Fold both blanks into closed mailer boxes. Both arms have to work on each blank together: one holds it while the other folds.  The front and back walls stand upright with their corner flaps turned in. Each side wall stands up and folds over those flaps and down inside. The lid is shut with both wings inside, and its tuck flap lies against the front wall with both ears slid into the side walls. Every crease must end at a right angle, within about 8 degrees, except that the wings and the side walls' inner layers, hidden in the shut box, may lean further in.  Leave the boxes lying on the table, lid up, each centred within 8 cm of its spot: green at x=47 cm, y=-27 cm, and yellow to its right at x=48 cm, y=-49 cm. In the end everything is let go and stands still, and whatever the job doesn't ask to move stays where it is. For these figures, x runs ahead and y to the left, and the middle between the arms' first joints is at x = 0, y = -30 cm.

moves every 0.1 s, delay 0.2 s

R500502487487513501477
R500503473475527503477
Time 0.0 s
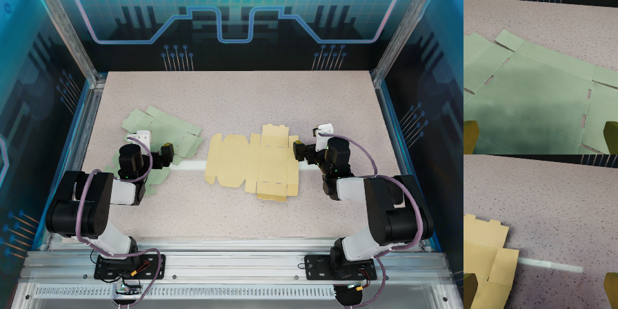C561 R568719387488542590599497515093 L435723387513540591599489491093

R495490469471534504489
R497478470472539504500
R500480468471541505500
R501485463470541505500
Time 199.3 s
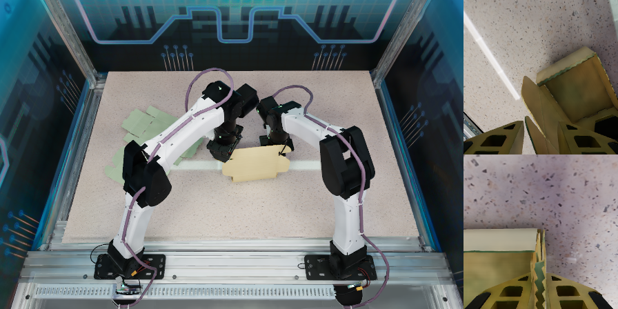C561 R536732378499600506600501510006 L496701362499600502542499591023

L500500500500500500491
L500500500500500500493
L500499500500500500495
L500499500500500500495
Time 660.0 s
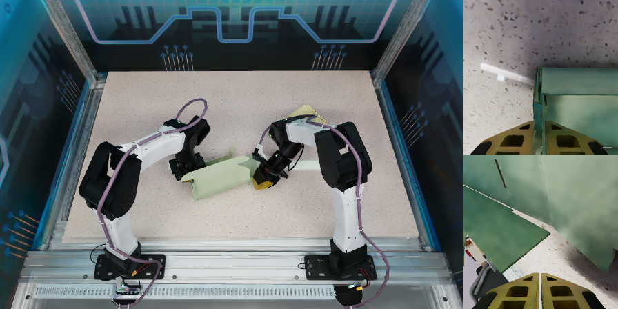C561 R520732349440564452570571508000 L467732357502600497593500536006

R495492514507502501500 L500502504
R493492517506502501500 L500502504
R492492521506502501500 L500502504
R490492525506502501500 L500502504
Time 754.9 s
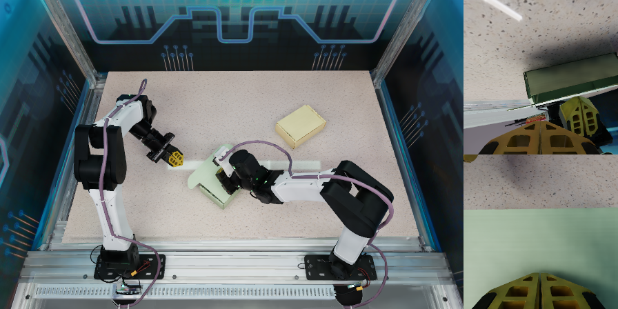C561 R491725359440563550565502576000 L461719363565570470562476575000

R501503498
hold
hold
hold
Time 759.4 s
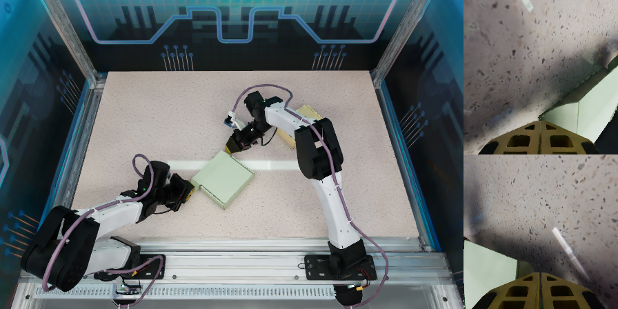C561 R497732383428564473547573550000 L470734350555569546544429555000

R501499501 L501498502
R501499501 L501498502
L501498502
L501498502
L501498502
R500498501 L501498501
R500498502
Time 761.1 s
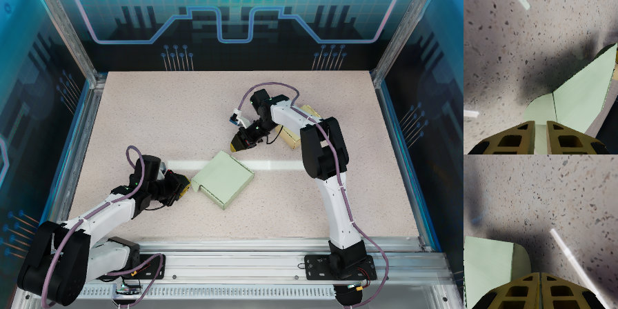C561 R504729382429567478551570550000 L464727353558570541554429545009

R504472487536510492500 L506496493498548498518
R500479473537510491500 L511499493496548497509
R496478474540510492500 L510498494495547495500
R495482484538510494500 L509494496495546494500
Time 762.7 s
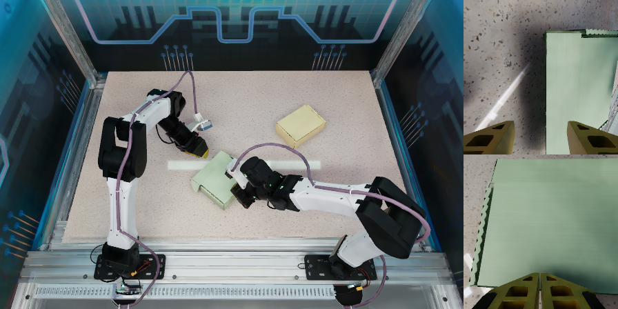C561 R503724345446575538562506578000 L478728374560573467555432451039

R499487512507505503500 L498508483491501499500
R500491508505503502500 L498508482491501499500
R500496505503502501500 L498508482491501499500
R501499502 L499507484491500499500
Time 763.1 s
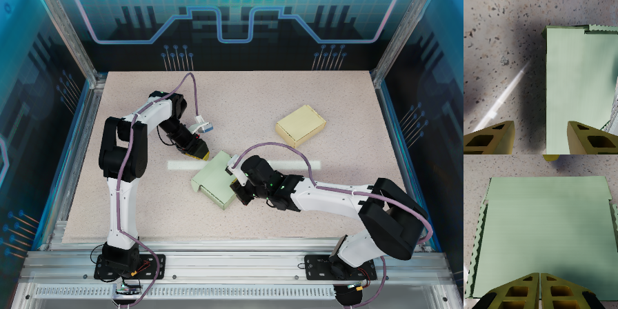C561 R503720349445570545566502575000 L478729374560573467555432451039

L500503488493500499500
L500499491495500498500
L501496494496499498500
L501496496497499498500
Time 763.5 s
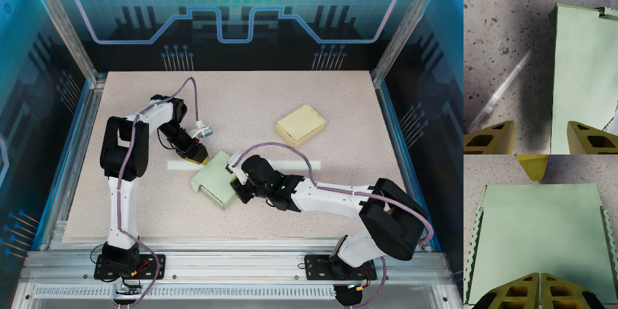C561 R503720349446569547567502575000 L477731370560571463555430454039

L501497498
L500498499
hold
hold
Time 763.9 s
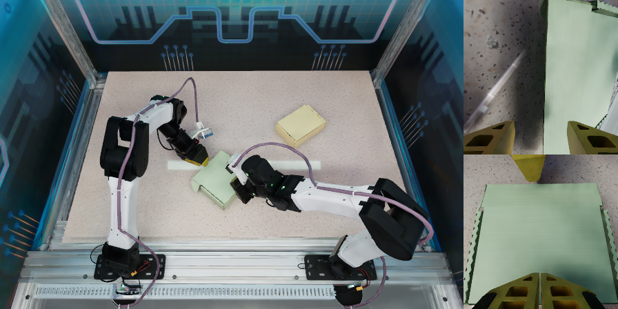C561 R503720349446569547567502575000 L478730369561569461554428456039

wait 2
L508501496501501501500
L516502492501502500500
L519500489
L520497492503501500500
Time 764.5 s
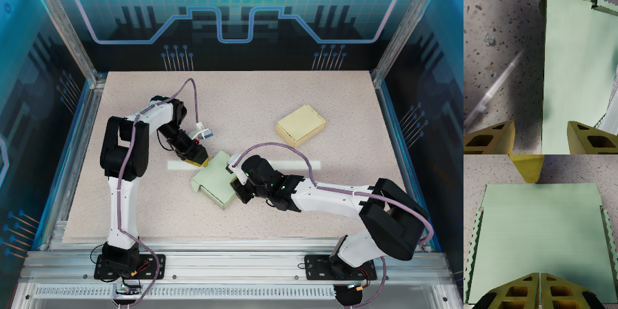C561 R503720349446569547567502575000 L479731367560568459554427457039

L514490499505499500500
L508483506506498500500
L505479510510498502500
L504475511512499505500
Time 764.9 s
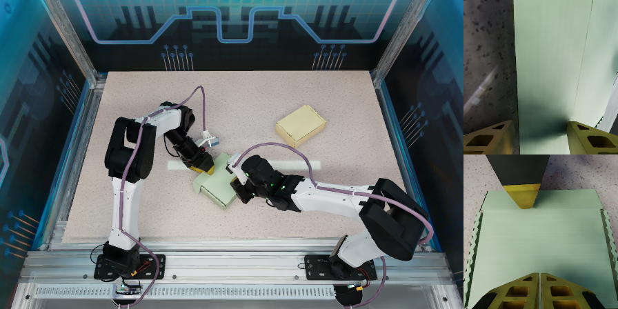C561 R503720349446569547567502575000 L482733362559567455554426460039

L505474510517499510495
L504476510521499515495
L503480510524499518490
L502485511524499520490
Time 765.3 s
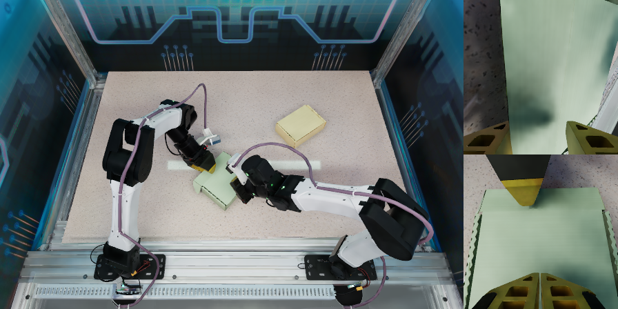C561 R503720349446569547567502575000 L484729362556572458557430457036

L500490513523498519490
L499492514523498518490
L498492515520497514490
L499490516518497510490
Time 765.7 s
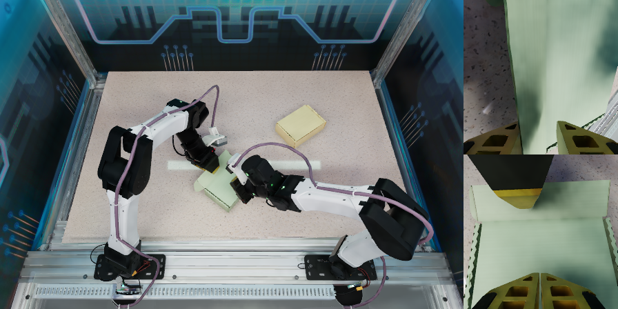C561 R503720349446569547567502575000 L485726360540586469566449444019

L500489518516497506494
L500489517513497503500
L500489516512498501500
L501488516512498501500
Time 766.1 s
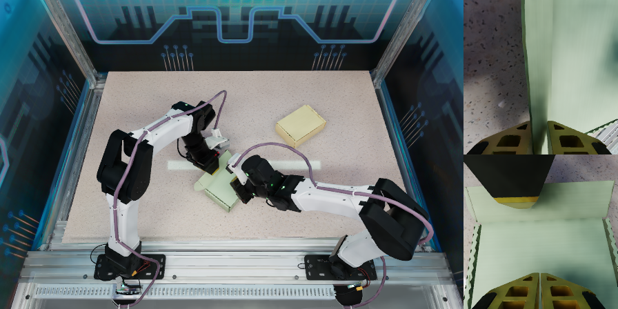C561 R503720349446569547567502575000 L485727360533591473570458442010

L501488516512498501500
L501488516512498500500
L502489514510498500500
L502493510507499500500
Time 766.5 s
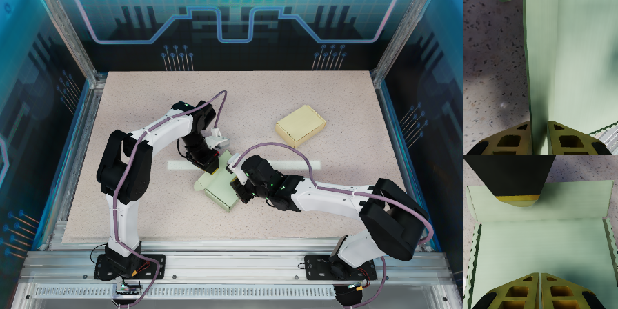C561 R503720349446569547567502575000 L485725361532592478570461441010

L501498505503500500500
L501501502
hold
hold
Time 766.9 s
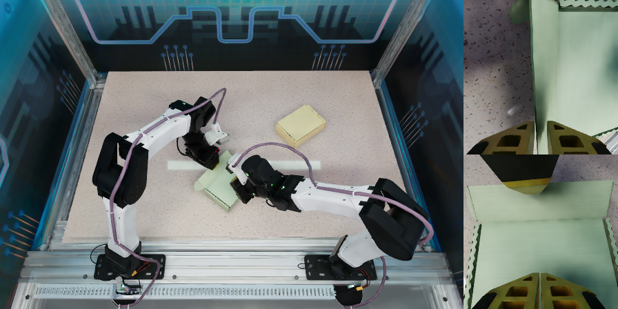C561 R503720349446569547567502575000 L485723364532593484571465439010

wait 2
R516503488498498498500
R533505476497496496500
R536513474496496495500
R529520480496497495500
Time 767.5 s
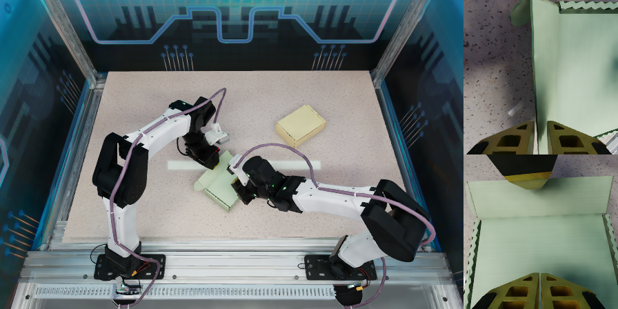C561 R507720346446571546566502575000 L485723364533593484571465439010

R513530490495497494500
R504533496495497494500
R495523503497498496500
R492514506 L500500500
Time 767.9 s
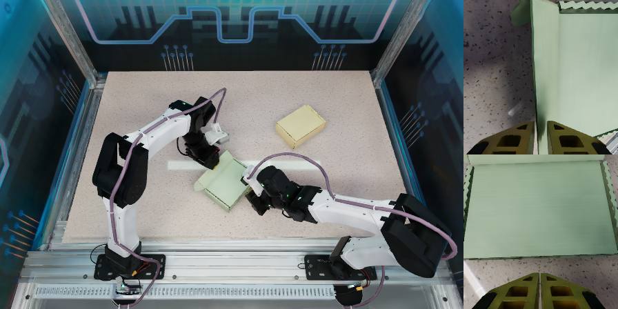C561 R515727341450576542566502575000 L485723364533593484571465439010

R491504507 L502499499500498500500
R491499507502498502500 L504499497500496500500
R491498507502498502500 L506498495500497500500
R492498506501498502500 L508497493
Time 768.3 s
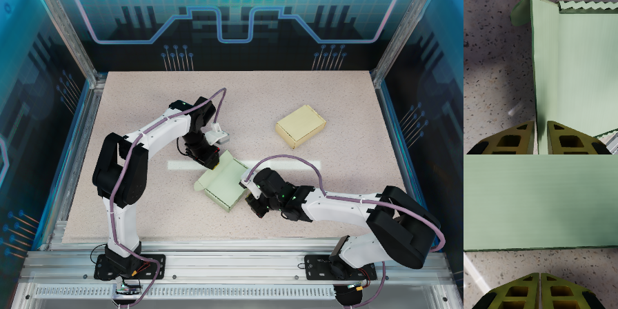C561 R515731341452578540566502575000 L485723364533593484571465439010

R492499506 L508496492501498501500
R492498506 L508496492502498501500
R493497506 L506496494503498502500
R493495505502499502500 L504496496504499502500
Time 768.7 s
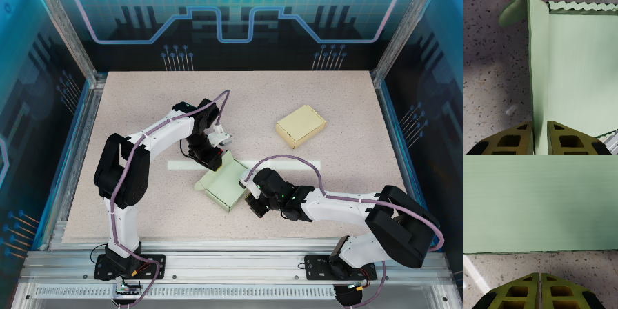C561 R515732341452579539565502576000 L488724361532593483572464440010

R494493505502499502500 L502496498504499502500
R495495504 L501497499503499502500
R498498502 L499497500503499501500
L499497501503499501500
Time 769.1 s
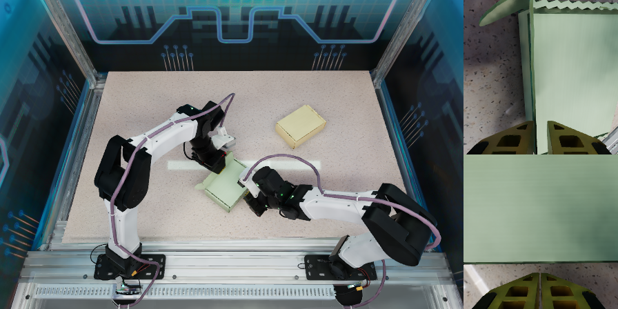C561 R513731342451577540564502577000 L490723360531594484572466440010

L498497501503499501500
L498497501503499501500
L498497501
L499497501
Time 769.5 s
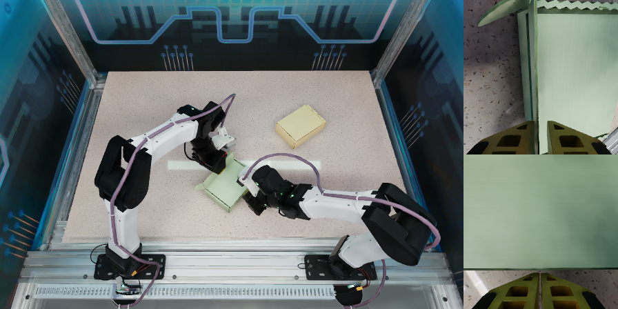C561 R513730342450577540564502577000 L490723360531594485573466440010

L499498501
hold
hold
hold
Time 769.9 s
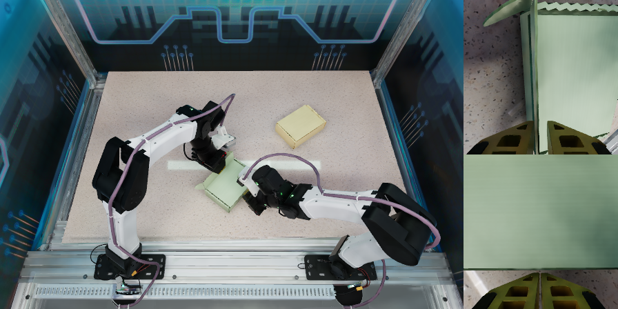C561 R513730342450577540564502577000 L490722360530594487573468440010

hold
hold
L500500499499500500512
L500500499499500500512
L500500500499500500506
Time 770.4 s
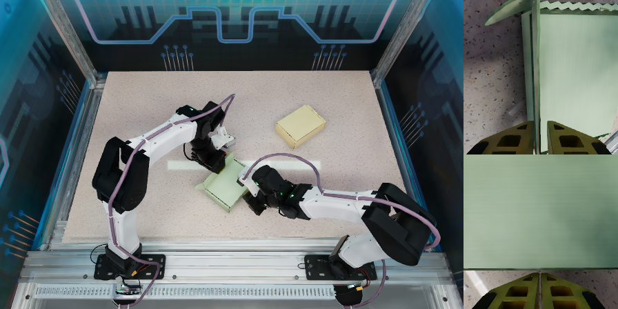C561 R513730342450577540564502577000 L490723360530594487573468440015

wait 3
L500500499
L500500498
L497493499
L495487499
L493480500498499500500
L494474501
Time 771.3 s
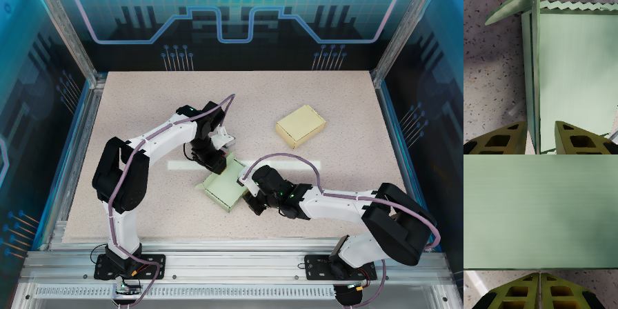C561 R513730342450577540564502577000 L489723360529595486573468440021

L487470505495488500500
L479470506489477501500
L476480504486470502518
L478489500485468501518
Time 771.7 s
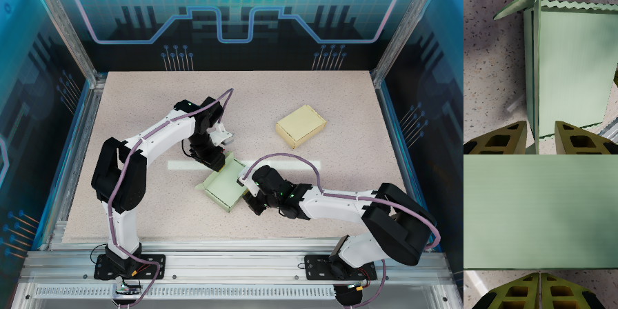C561 R513730342450577540564502577000 L487718361529595486576468444021

L482497495484469501509
L483500493483469501500
L481503491482468501500
L480505491481467502500
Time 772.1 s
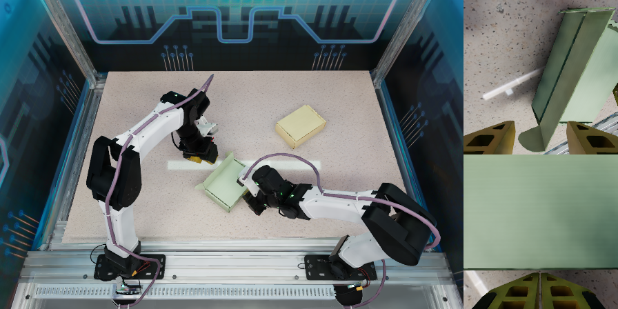C561 R513730342450577540564502577000 L480715364531594485590466473038

L480505491481467502500
L481504492482467502500
L485506488479464503509
L490507486476462505509
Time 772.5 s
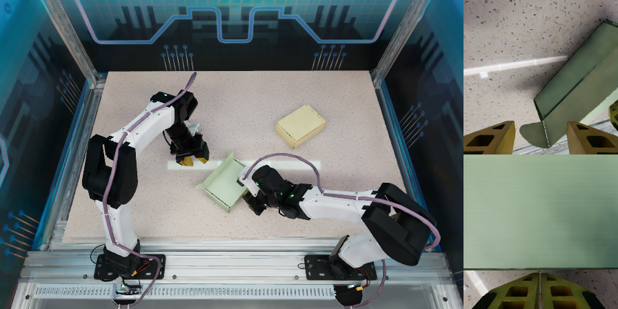C561 R513730342450577540564502577000 L474718363534592482594467508038

L494508485475460506505
L495509485473460507500
L493513484472460507500
L493515486472460507500
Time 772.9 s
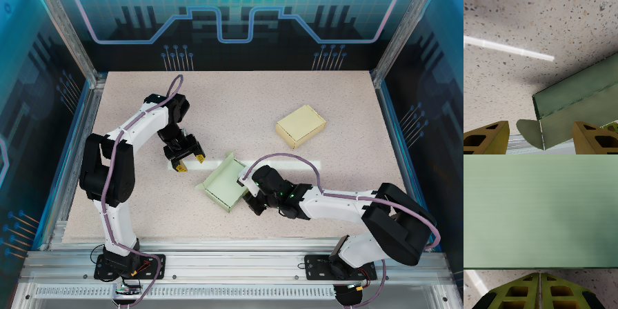C561 R513730342450577540564502577000 L470720361536591478584479550047

L499522483477472505500
L506527482484483503500
L508523486489492501500
L506517491492496500500
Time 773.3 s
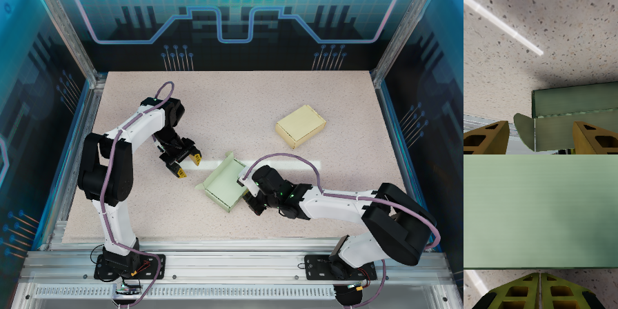C561 R513730342450577540564502577000 L468722358538589474567493574047

L505511495494498499500
L503510495494498499500
L503510494494498499500
L503510494494499499500
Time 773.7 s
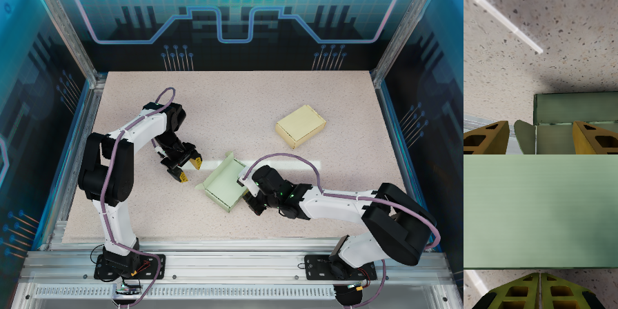C561 R513730342450577540564502577000 L469725357538588473564496577047

L503510494494499499500
L502510493494499499500
L502509494495499500500
L501506495496499500500
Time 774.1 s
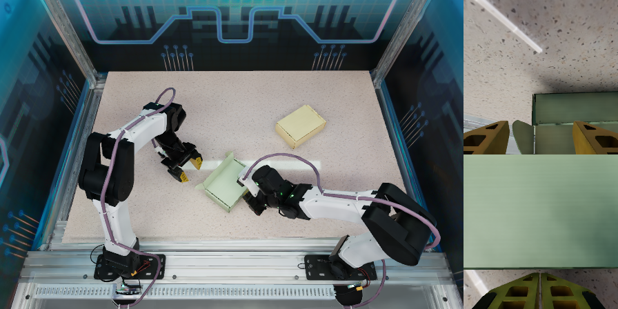C561 R513730342450577540564502577000 L469726356539588472563497577047

L501503498
hold
hold
hold
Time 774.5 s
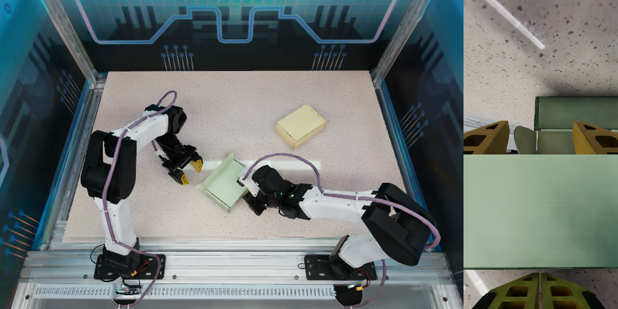C561 R513730342450577540564502577000 L470727355539587469563499578047

hold
L500501497
L501502495
L504502494
L506500495
L507498496
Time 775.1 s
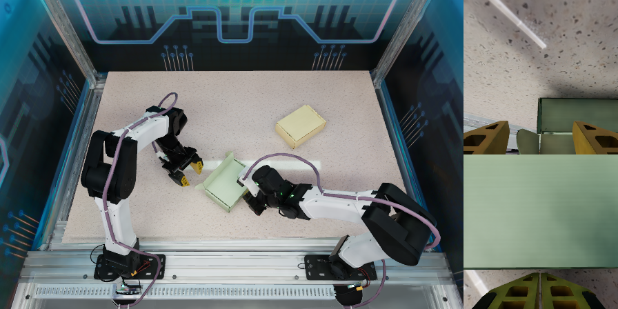C561 R513730342450577540564502577000 L470729353539586468563501578047

L507497497
L506496498503499499500
L506495500504499499500
L505494500504499499500
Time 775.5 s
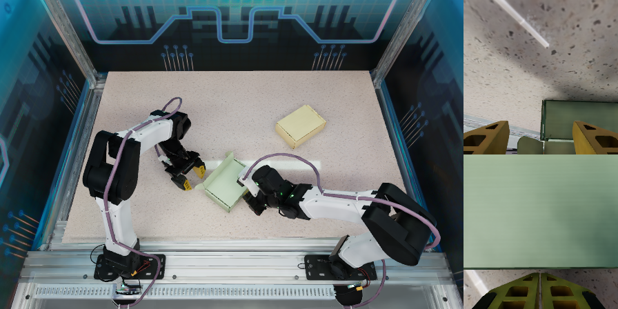C561 R513730342450577540564502577000 L472731351538586466563503578047

L505492501504499499500
L504491502504500498500
L502490503504500498500
L501489503504500498500
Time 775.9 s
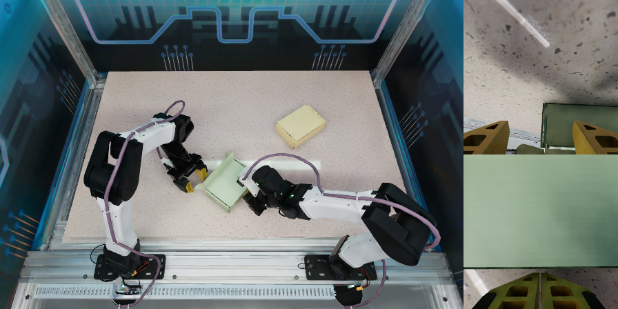C561 R513730342450577540564502577000 L473732350538586466563503578047

L501490502504500498500
L501490502504500499500
L501490503504500499500
L501491503503500499500
L500495502
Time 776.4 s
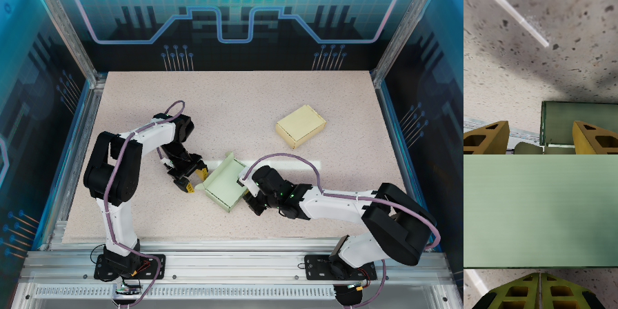C561 R513730342450577540564502577000 L473731350539586467563502578047

L500498501
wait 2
L500499501501500500495
L500498501501500500495
L500498501500500500490
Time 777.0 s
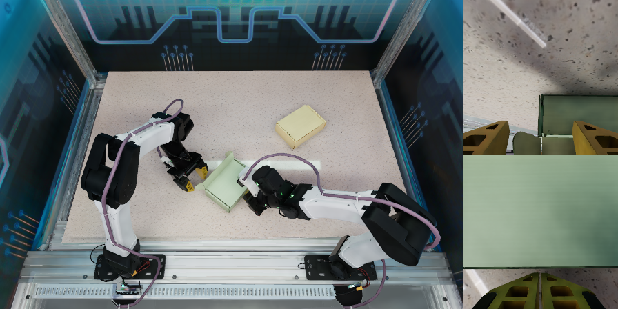C561 R513730342450577540564502577000 L474730350539586469563500578046

L500499501500500500490
L500499501500500500490
L500499501500500500490
L500499501500500500490
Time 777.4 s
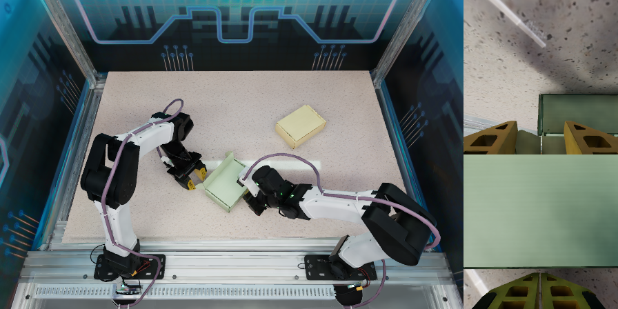C561 R513730342450577540564502577000 L474729351539587469563500578033

L500499501500500500490
L500499501500500500490
L500499501500500500490
L500500500500500500492
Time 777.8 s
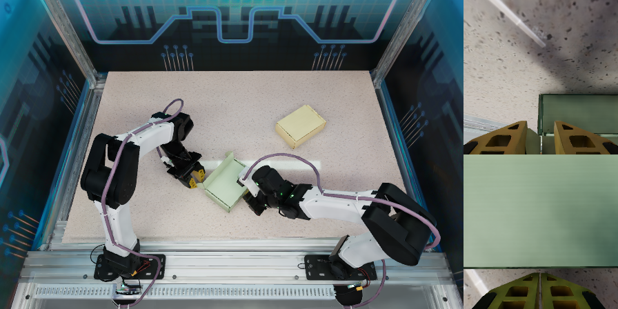C561 R513730342450577540564502577000 L474729351539587469563499578016

L500500499500500500495
hold
hold
hold
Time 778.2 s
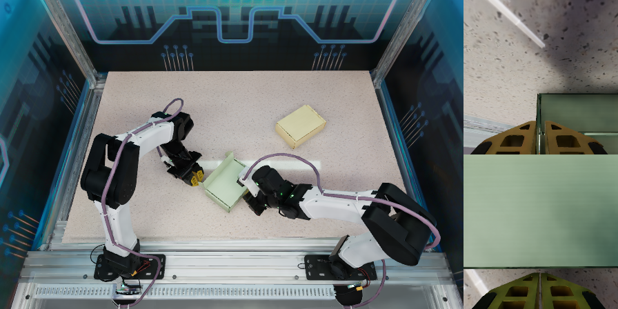C561 R513730342450577540564502577000 L474729351539587469563499578006

hold
L499500499500500500495
L500500499500500500495
hold
hold
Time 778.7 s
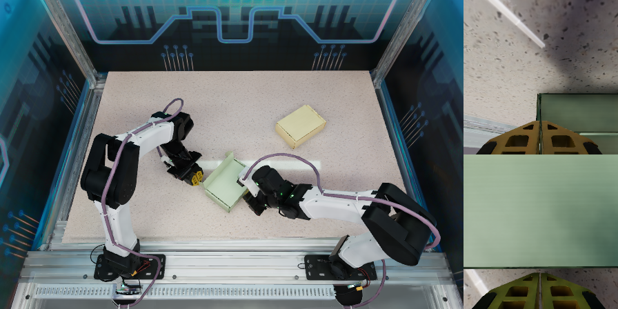C561 R513730342450577540564502577000 L474729351539587469563499578001

hold
L499501499499500500505
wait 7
L500501499499500500514
L500501499499500501507
hold
hold
hold
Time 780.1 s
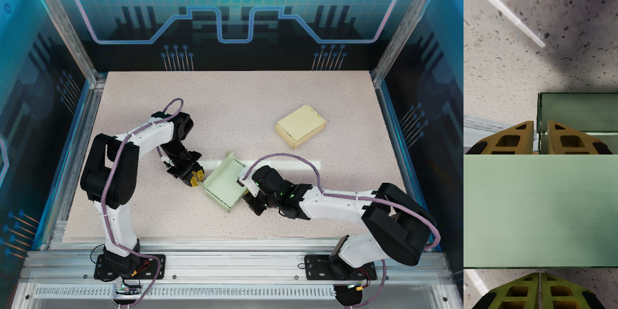C561 R513730342450577540564502577000 L474729351539587469563499578009

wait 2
L500501501500500500509
L500501501500500500509
L500501501500500500505
hold
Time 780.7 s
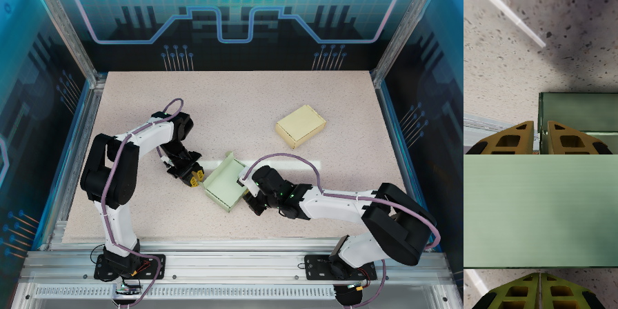C561 R513730342450577540564502577000 L474729351539586469563500578015

hold
hold
L500501501500500500518
L500501501500500500518
L500501501500500500509
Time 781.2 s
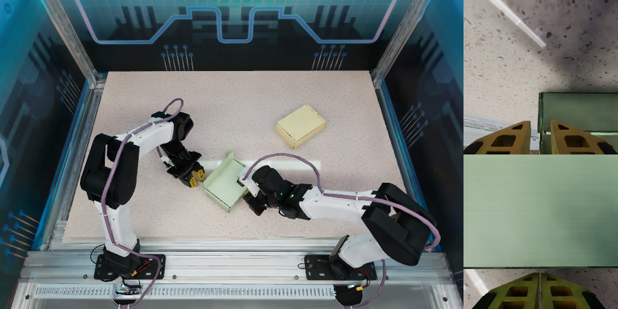C561 R513730342450577540564502577000 L474729351539586469563500578024

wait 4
L500500500
L497499503
L493498505
L490497507
L487497508
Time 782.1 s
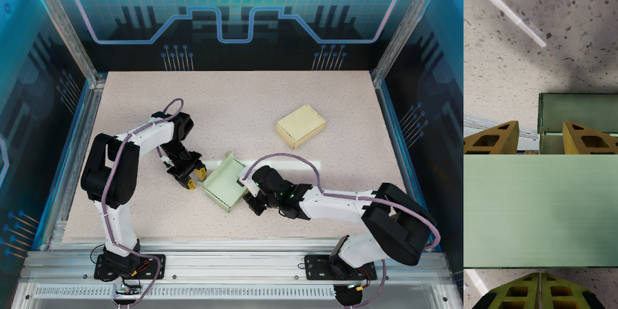C561 R513730342450577540564502577000 L474729351539586469563500578033

L486497508
L486498507
L490499503
L493500500
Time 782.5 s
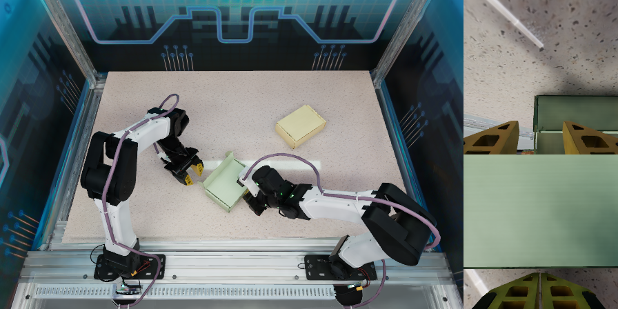C561 R513730342450577540564502577000 L471728355541586470562499579033

L495500498
L495500498
L495501499
L496501499
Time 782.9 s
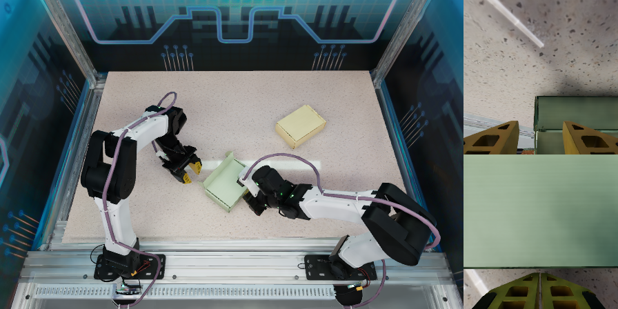C561 R513730342450577540564502577000 L470727355541586469562499578033

L496501500
L497501500
hold
hold
